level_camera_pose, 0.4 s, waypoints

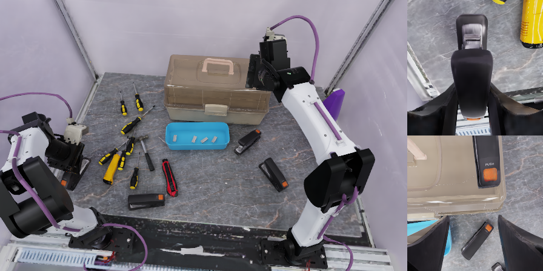R 199 565 594, 9 57 82, 99 2 -12, 60. L -439 760 362, 7 97 24, 96 0 -28, 29. Camera 854, 1 83 55, 100 -1 0
R550641399509557582599502488060 L390690340507597524596500472029

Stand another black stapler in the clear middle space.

R548648394514567573598500481060 L397675334508597523596499471000
